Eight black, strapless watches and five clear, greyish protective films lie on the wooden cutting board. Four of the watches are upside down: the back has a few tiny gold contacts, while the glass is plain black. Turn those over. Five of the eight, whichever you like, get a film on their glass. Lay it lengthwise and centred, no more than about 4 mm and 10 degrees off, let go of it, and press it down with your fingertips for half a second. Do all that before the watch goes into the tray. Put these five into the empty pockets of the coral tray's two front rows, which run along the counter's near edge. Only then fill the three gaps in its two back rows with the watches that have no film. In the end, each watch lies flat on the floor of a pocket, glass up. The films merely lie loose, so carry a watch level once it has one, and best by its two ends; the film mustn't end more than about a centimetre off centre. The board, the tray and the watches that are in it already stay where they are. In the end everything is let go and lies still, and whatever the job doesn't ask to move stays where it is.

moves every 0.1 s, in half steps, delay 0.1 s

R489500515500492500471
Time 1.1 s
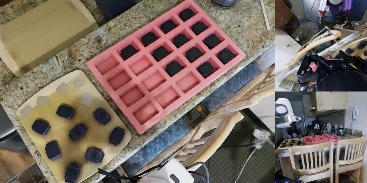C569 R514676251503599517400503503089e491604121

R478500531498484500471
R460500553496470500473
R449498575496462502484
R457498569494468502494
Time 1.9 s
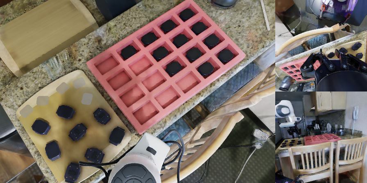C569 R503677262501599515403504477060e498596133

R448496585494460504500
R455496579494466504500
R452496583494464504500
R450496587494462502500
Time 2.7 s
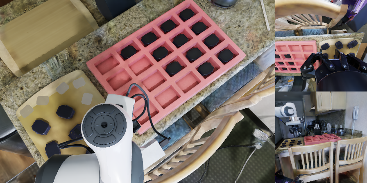C569 R489677281498600509418504443060e500587157

R450498585496464502500
R448498587494462502500
R453496579496466502500
R450496581494464502500
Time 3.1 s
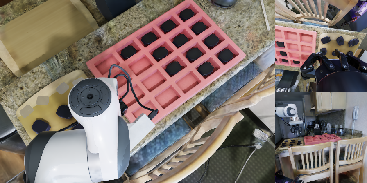C569 R482677291497600507430503429060e498586169

R448496583492460499500
R455494571492466499500
R451496577492464499500
R446496581492460499500
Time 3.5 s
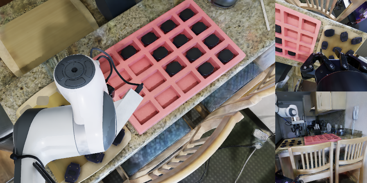C569 R475677301498600505444503417060e495586181

R453496571494466500500
R449500573494464500500
R451502571494466500500
R451502567494466500500
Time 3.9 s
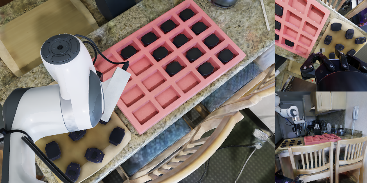C569 R469677309499600504458503409060e491587190

R463500550494476502500
R467506542494480502500
R474508534496482502500
R474510530496482502500
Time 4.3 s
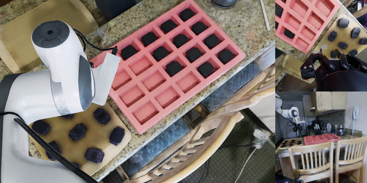C569 R464679317500600502472502404060e487590200

R476508526496484502500
R478506523496488502500
R483506517496488502500
R485506513496490502500
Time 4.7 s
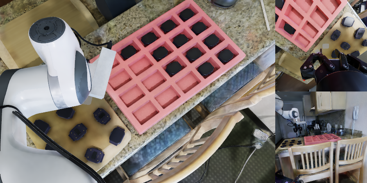C569 R461682320501600501479502402060e486592203

R487508511496490502500
R487510509498490502500
R487508509498490504500
R489502507498494504500
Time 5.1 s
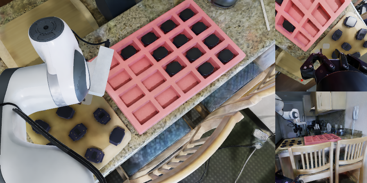C569 R461684321502600500483501401060e485593205

R489498509
R489494509
R491494507
R491494507
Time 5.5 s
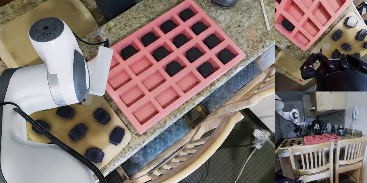C569 R460685321502600500484500401060e484593206

R494494506
R496496504
hold
hold
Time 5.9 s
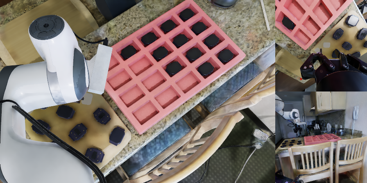C569 R459684322500600500485500401060e484593207

hold
hold
hold
hold
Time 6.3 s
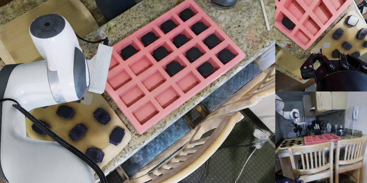C569 R459684322500600500485500401060e484593207

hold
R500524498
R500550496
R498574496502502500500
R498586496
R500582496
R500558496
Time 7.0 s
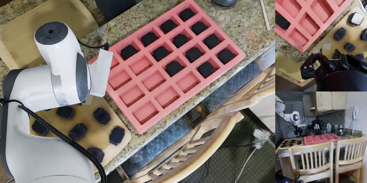C569 R459693322500600498485498401060e483595209

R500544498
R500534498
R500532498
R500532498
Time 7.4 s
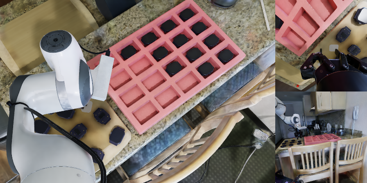C569 R459700322500600498485498401060e483596211

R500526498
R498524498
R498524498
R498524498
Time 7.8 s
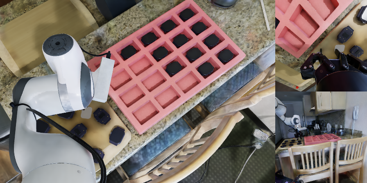C569 R459703322500600498484498401060e483596212

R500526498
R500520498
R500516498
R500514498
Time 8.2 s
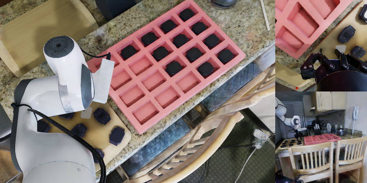C569 R459705322500600498484498401060e482596212

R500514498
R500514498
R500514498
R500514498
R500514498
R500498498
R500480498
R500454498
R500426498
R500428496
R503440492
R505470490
